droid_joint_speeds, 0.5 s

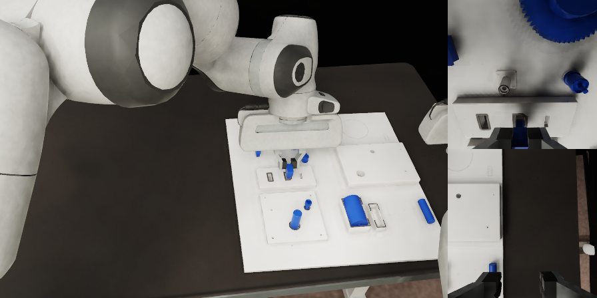R joints -110 18 71 -147 -36 148 40, 366 -500 129, -1 -1 -100, -6 -100 1, 32. L joints -24 51 -21 -88 1 117 7, 443 -196 43, -43 2 -90, -7 -100 1, 11. Camera -98 27 708, 66 -11 -74, -14 -99 2

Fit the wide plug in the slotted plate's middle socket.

[0.00, 0.00, 0.00, 0.00, 0.00, 0.00, 0.00, 0.58, 0.00, 0.00, 0.00, 0.00, 0.00, 0.00, 0.00, 1.00]
